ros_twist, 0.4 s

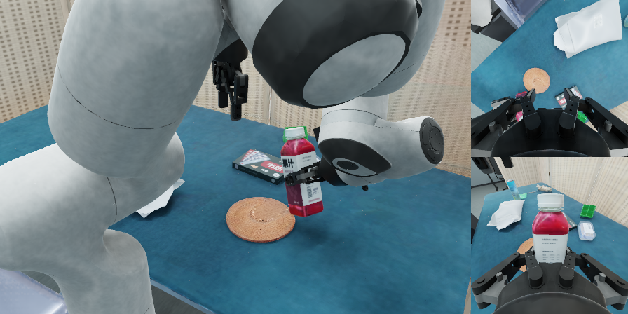R 468 -315 123, 30 73 -62, 90 -44 -7, 54. L 439 -149 251, -1 -1 -100, 56 83 -1, 62. Camera -247 -615 622, 72 47 -51, 55 -84 0

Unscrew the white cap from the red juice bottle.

right_twist: {linear: {x: -0.085, y: 0.127, z: -0.055}, angular: {x: 0.67, y: -0.26, z: 0.40}}
right_gripper: {position: 0.015}
left_twist: {linear: {x: -0.022, y: -0.157, z: -0.004}, angular: {x: -0.01, y: -0.02, z: -0.54}}
left_gripper: {position: 0.062}
